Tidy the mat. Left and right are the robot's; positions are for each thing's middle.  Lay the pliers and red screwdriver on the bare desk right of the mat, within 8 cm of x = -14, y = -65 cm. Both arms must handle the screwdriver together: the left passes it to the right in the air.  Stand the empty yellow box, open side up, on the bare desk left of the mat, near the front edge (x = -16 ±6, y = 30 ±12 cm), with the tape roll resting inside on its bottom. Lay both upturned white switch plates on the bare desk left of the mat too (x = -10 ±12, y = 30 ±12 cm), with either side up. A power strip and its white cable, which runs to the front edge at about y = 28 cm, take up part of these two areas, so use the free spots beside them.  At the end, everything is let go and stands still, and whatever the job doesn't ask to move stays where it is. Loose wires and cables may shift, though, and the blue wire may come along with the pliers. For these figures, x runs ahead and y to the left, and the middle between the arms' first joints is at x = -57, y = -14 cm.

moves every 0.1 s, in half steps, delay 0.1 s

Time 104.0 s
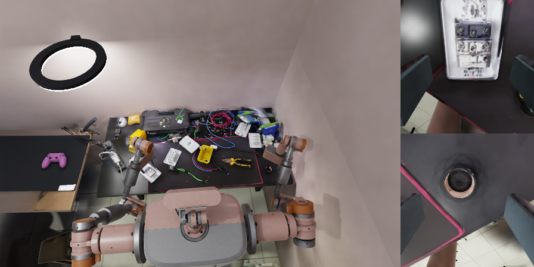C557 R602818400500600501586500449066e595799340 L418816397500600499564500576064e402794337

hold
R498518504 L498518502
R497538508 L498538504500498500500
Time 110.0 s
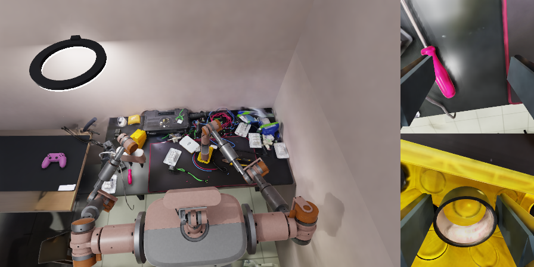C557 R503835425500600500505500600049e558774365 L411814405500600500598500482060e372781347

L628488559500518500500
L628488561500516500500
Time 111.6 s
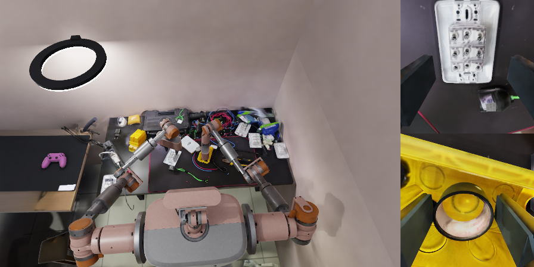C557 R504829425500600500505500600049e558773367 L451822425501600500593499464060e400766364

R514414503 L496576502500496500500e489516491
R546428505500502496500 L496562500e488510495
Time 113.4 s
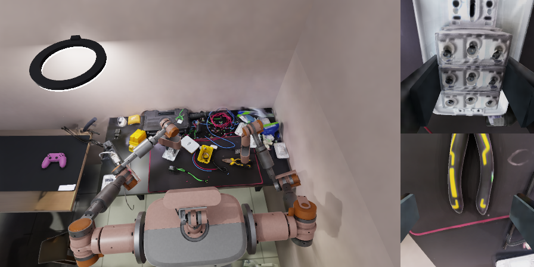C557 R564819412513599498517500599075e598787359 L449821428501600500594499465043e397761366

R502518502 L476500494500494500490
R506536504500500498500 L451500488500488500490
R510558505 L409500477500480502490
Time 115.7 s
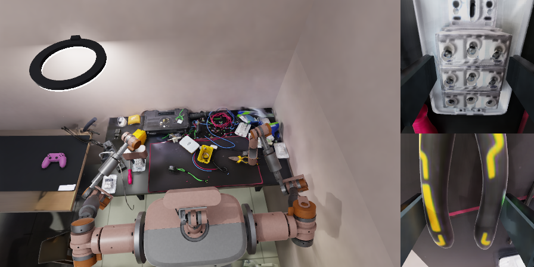C557 R575824412514599498518500598058e607789354 L398834415500600500600500508058e360778345

R508498497500512500490 L500476500
R517498491500524500490 L500450500
R531498482500544500490 L497430488
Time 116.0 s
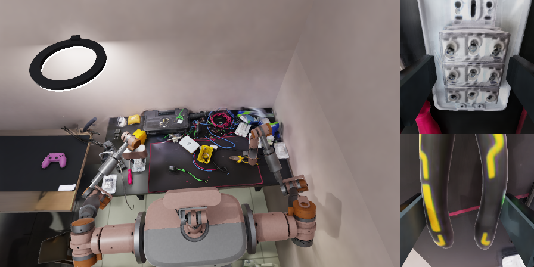C557 R576824411514599497526500597058e607790354 L398829415500600500600500507058e360777346

R542498477500560500490 L492418471500496500500
R548498473500566502490 L479440430502492500491
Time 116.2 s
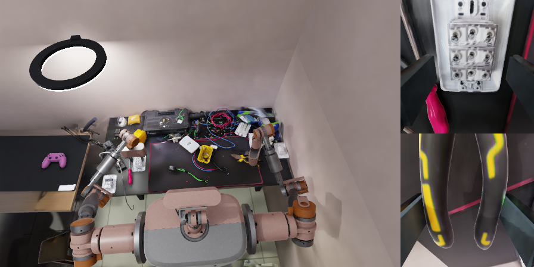C557 R581824408512599493552500585058e607791351 L397819410500600500599500510055e357776345

R552498472500568502490 L468466393502490500491
R556498468500570500490 L463486379500490500492
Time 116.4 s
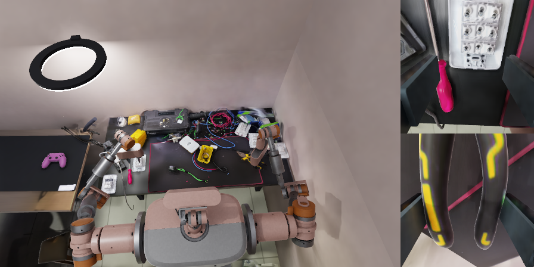C557 R586823405510599491568500573058e608793349 L394817402500600501599500513050e354778341

R558498468500570500490 L464492383500492500494e468544417
R563498466500570500490 L476514420e485538435
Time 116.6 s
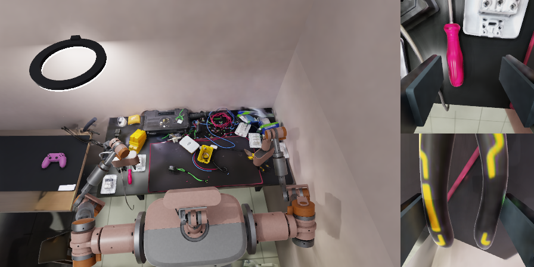C557 R592823402507599489585500552058e609794346 L390816389500600500599500516045e350783333

R567498463500572500490 L487534455498496500500
R571504461500568502490 L493524481
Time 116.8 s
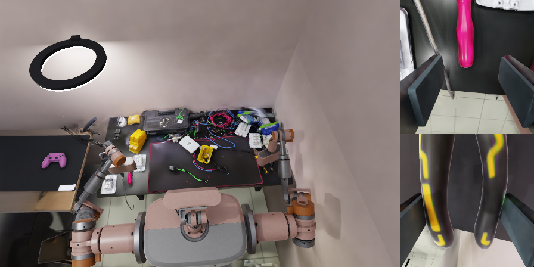C557 R599823398504599487596500527058e610796342 L389819384500600500598500517045e349785328

R573512461500564502490 L498506494
R554538468500546500490
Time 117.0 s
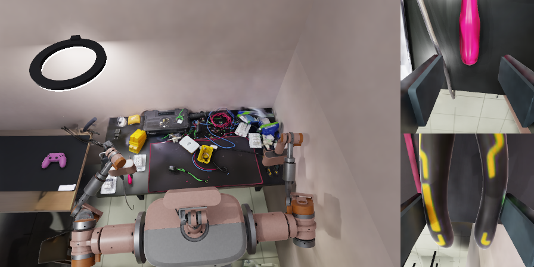C557 R606824394500599487600501503058e612797338 L389820384500600499598500518045e349786326

R534558480500528500490
R515552489498512500490
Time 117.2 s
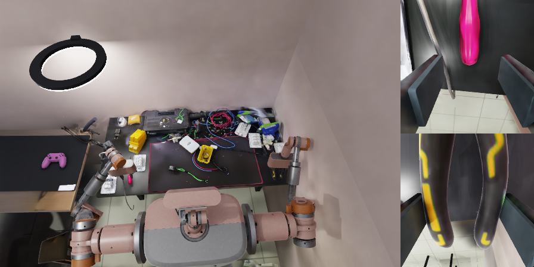C557 R611831392499599486600500491058e613800332 L389820384500600499598500518045e349786326

R504540494
R500522498500500500514
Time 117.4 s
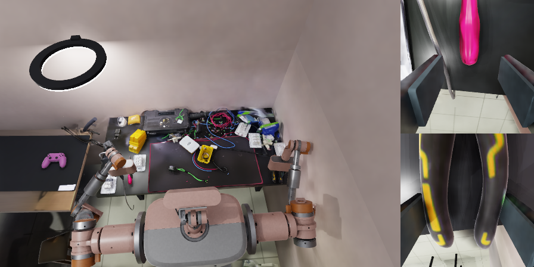C557 R612834391499599485600500490058e613800331 L389820384500600499598500518045e349786326

R500508498500500500513
hold
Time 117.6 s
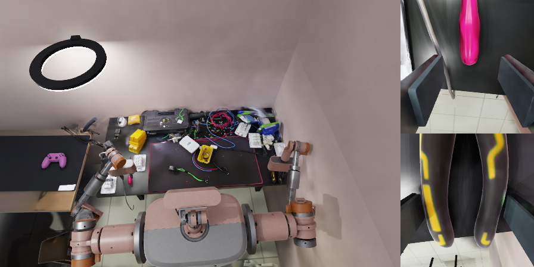C557 R612835391499599486600500490071e613801330 L389820384500600499598500518045e349786326

hold
hold
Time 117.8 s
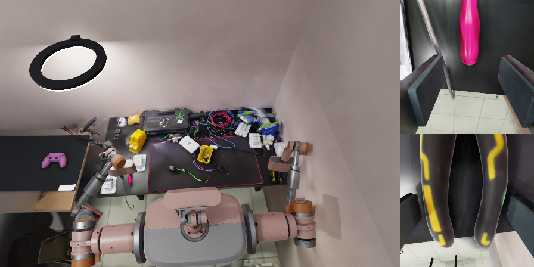C557 R612835391499599486600500490071e613801330 L389820384500600499598500518045e349786326

hold
R500476504 L498518500
R501452508 L498538500500498500500
R487428517502500506500 L498558498
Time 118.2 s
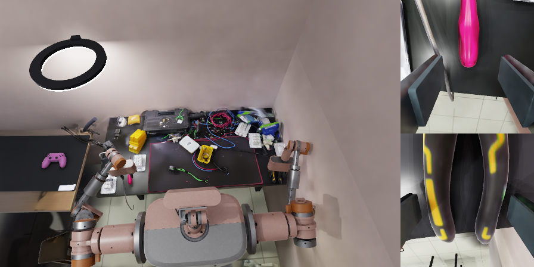C557 R610829392498599485600501491071e612799334 L389824384500600501598499519045e349788324

R470412524501500512500 L500572498500496500500
R429424535504498528491 L500560498
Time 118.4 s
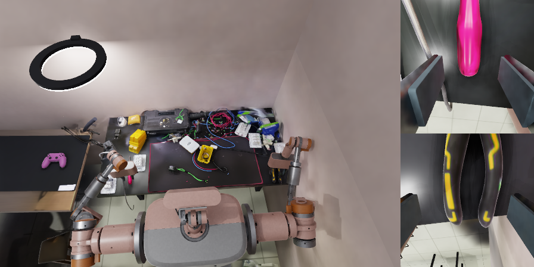C557 R609822394495599485599504491071e611797338 L389830384500600501598499521045e349789321

R395442544507496543491 L498542498
R376450547507494549490 L500522498500500500486
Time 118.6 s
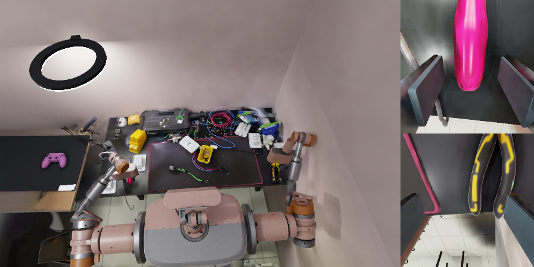C557 R598816398481597488598519492063e606795344 L389834384500600501598499521044e349790319

R374450547504494550492 L500510498500500500486
R372450547506496553491 L500504500500500500473
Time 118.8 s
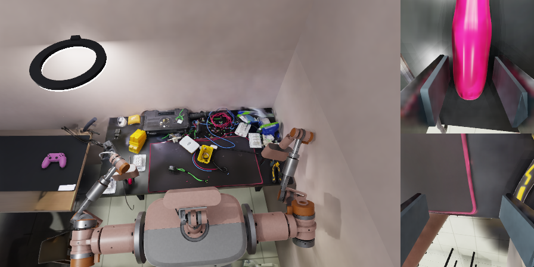C557 R585811403463592489593536495056e599794349 L389836384500600501598499521032e349790319

R370450547506496553492 L500502500500502500476
R370452547506496551491 L500502498500502500484
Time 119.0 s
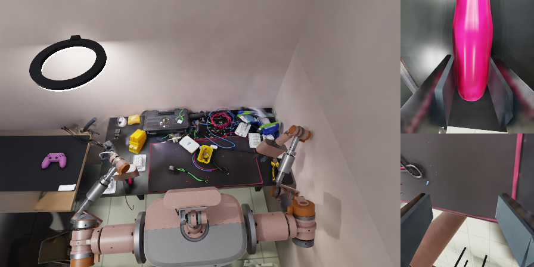C557 R569805409443582491582557498048e589791353 L389836384500600501598499521024e349790319

R372450547508496551493e437484517 L500502500500500500484
R375454543508496549495e441488508 L502486498498500500484
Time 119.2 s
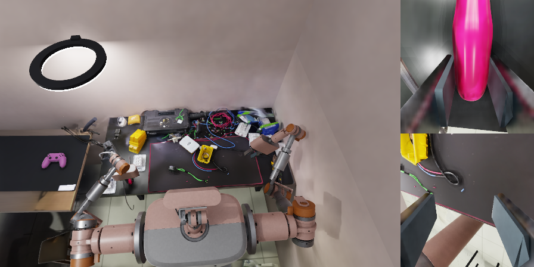C557 R559801413432573492573568500044e584790354 L389836384500600501598499521024e349790319

R377458541509496547500 L504472494
R404480525506498531500 L509450493e513500515
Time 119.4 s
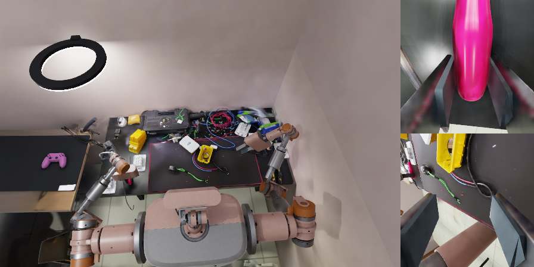C557 R543796418420559494559581504042e576789355 L389832383499600499598501520024e349790320

R431500511503500516500 L513432491e518500523
R466504504500500506500 L512440495
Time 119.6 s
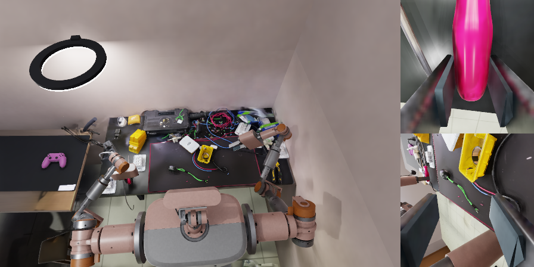C557 R538795419417555495555583505041e573789354 L390826382500600499598501520024e351790323

R490502499e512506495 L510456497
Re518506497 L506478498
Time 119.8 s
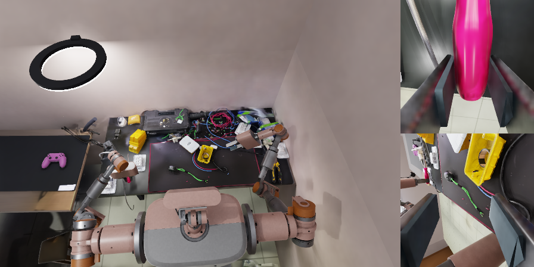C557 R536795419416554494554584505041e573789354 L390822382500600499598501520024e351789324

L502494500
hold
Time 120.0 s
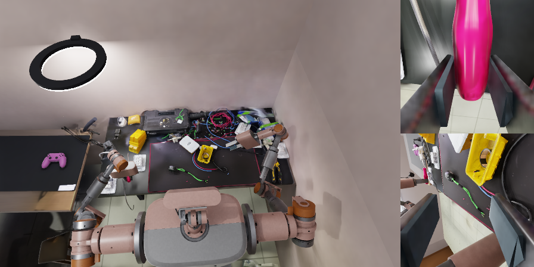C557 R536795419416555494554584505041e574789354 L391822382500600500598500520024e352789324

hold
L524496504500500494490
L550494508501502490490
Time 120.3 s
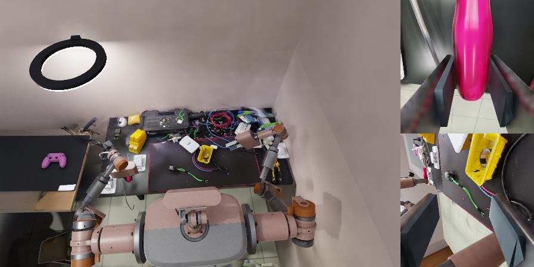C557 R536795419416555494554584505041e574789354 L392821382501600500598499520024e353790325

L585490514503502482490
L613486520504502476490
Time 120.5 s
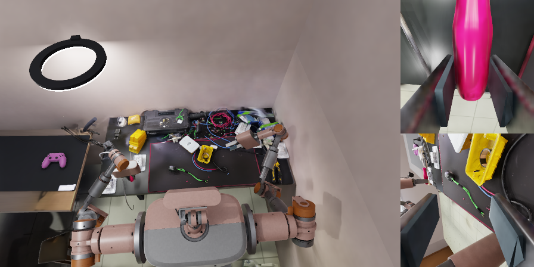C557 R536795419416555494554584505041e574789354 L403820384509600501598491520024e359791327

L633486522502506474490
L637484522502506472490
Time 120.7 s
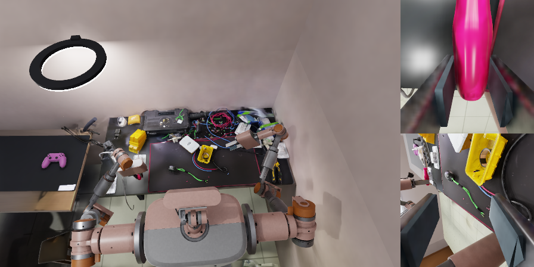C557 R536795419416555494554584505041e574789354 L414819386516599502597484518024e364792329

L637482522502504472490e589520518
L637482522504504472490e591518515
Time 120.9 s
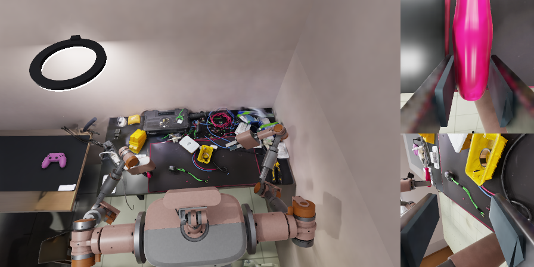C557 R536795419416555494554584505041e574789354 L428817388526596502595474517024e373794332

L639482524504504472490
L637484522502504472490
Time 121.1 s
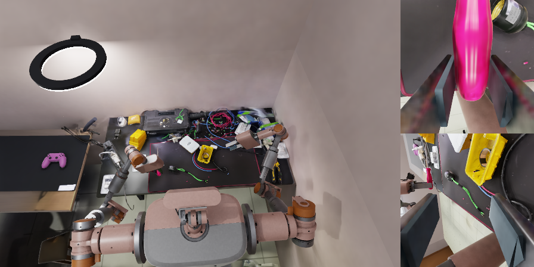C557 R536795419416555494554584505041e574789354 L442815390536593503592464515024e381795333

L637484522502504472490
L637484522504504472490
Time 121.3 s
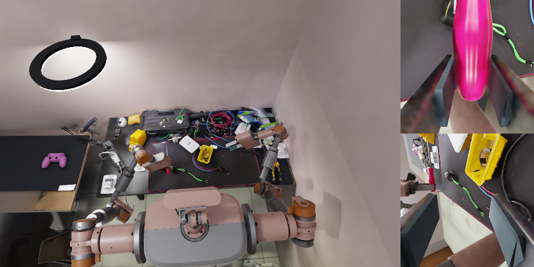C557 R536795419416555494554584505041e574789354 L460813394548588504587452513024e391796334

L635484522504504472490e543496511
L635484522504504472490e533490514
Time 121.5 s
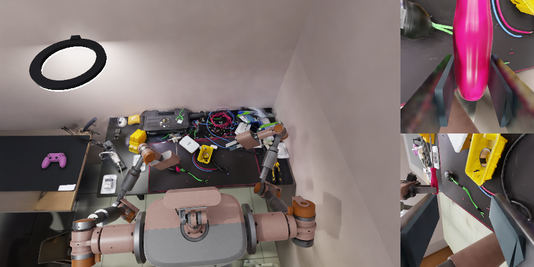C557 R536795419416555494554584505041e574789354 L471812396555583504583445512024e394795335

L633484522504504472490
L635482520504502472490
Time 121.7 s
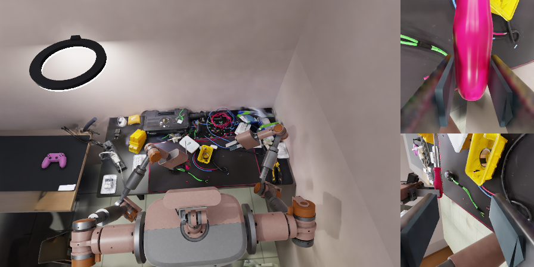C557 R536795419416555494554584505041e574789354 L485810398563577505577437510024e399795336

L635482520504502472490e539486515
L635484520504504472490e532480522
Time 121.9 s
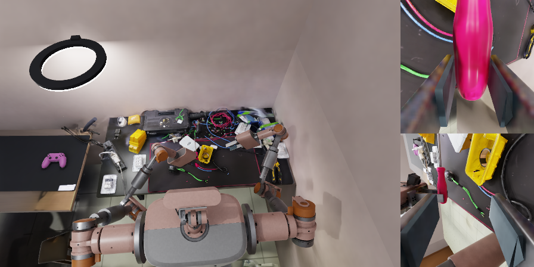C557 R536795419416555494554584505041e574789354 L500808400571570506569428508024e404794337

L627486519504504476490
L623486519504502476490
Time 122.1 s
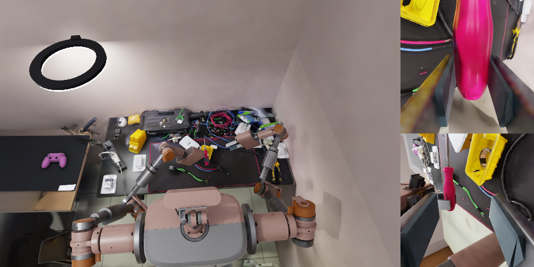C557 R536795419416555494554584505041e574789354 L513807403577563506563423506024e409792339

L595488513503502480490e527480518
L568492509501500486490e502480526
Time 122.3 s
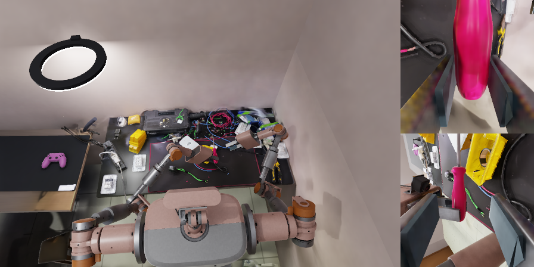C557 R536795419416555494554584505041e574789354 L524805404582556506556417504024e413790340

L532498504
L508502501
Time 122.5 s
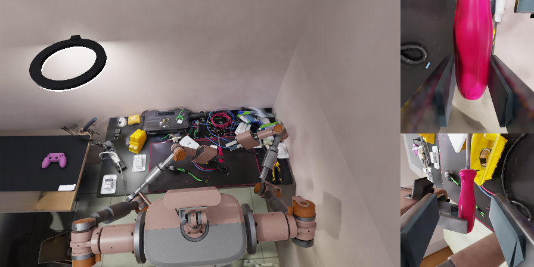C557 R536795419416555494554584505041e574789354 L528805405584554507554416504024e413789342

hold
hold
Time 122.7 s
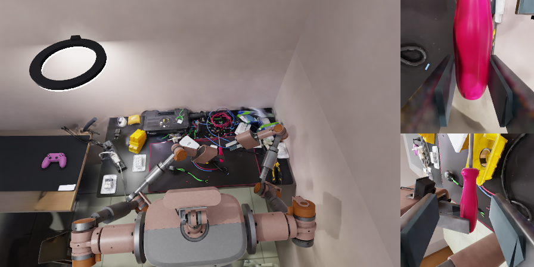C557 R536796420416555494555584505041e574790354 L528805405584554507554416504024e413789342

R484512499
R470526498
R456540497
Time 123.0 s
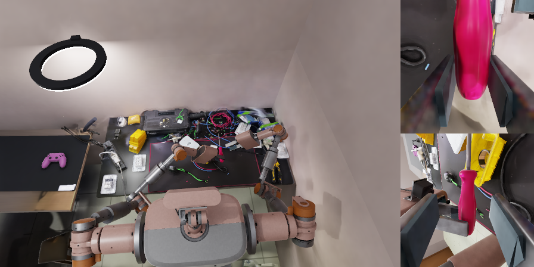C557 R533799420416555495555584505041e572791352 L528805405584554507554416504024e413789342

R438546494
R448536492e498518476
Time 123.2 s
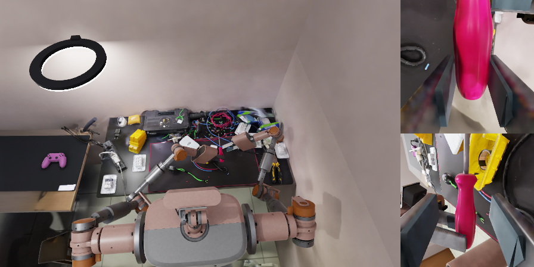C557 R526803419416555495554584505041e570792349 L528805405584554507554416504024e413789342

R466524494e509514483
R486514497500498500467
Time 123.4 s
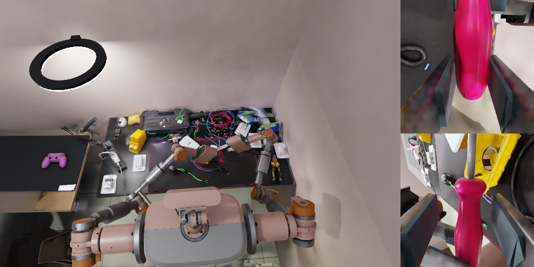C557 R523805418416554494554584505032e570793348 L528805405584554507554416504024e413789342

R496502500500500500467
R498498500500500500486
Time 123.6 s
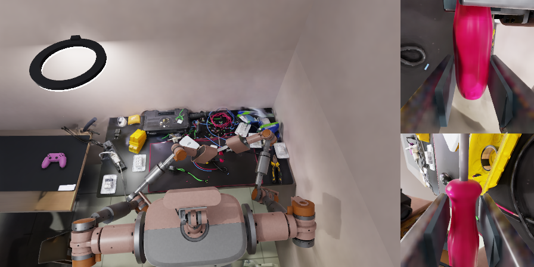C557 R523806418416555494554584505023e570793347 L528805405584554507554416504024e413789342

R500500500500500500486
R500500500500500500486
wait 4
L498498500500500500520
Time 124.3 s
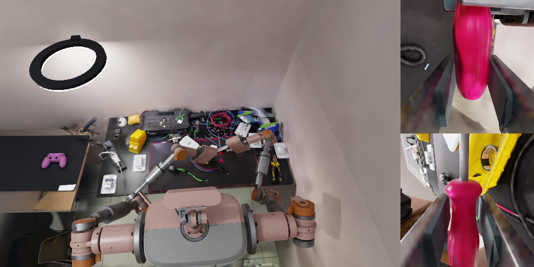C557 R523806418416555494554584505023e571793347 L528805405584554507554416504024e413789342

L498498500500500500520
L500500500500500500509e479490519
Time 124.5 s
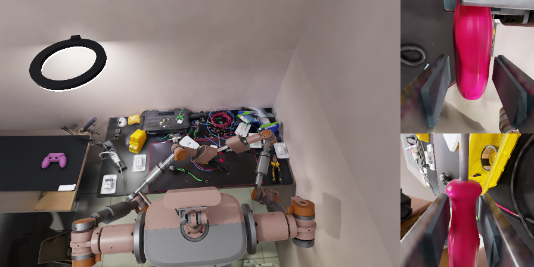C557 R523806418416555494554584505023e571793347 L528805405584554507554416504043e412788343

Re510502499 L500500500e479490519
R523506494501500492490e524506498 L480490499
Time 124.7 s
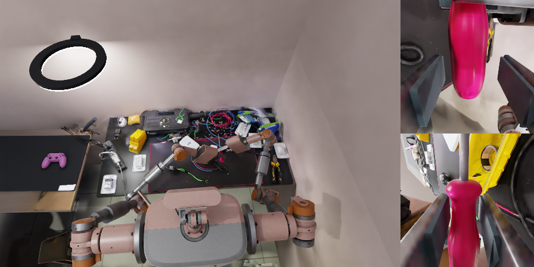C557 R523805418416554494554584505023e571794347 L528805405584554507554416504043e411788344

R545512487499502484490 L466478498
R580520478498504470490 L440468502504502506500e425480535
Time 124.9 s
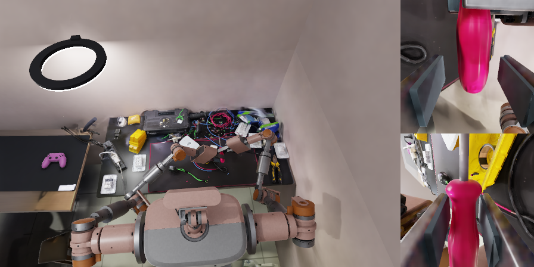C557 R527806417419558494558581504023e574794347 L525803405584554506554416504043e407787345

R606526470497504458490 L415462504507502513500e404468545
R623528467499506452490 L408488517522504534493
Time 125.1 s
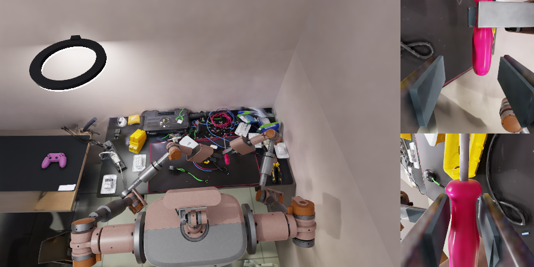C557 R538809414429570495570571502023e579796346 L516799406581558507558418502043e400785348

R627530465499506452490 L409516532530508552493
R629530465500508450490 L421528538534510561492
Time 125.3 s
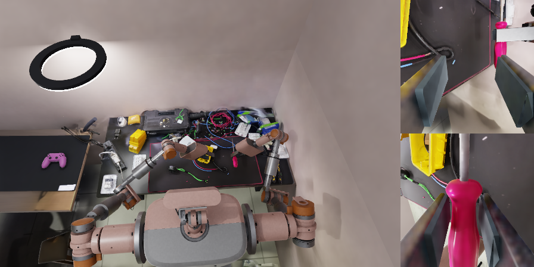C557 R551812410442581496581558500023e586797345 L507801408570571512572431492038e395780354

R629530465500508450490e584508480 L429536541534512563494
R631530463500508450490e586506476 L435542539528514560494
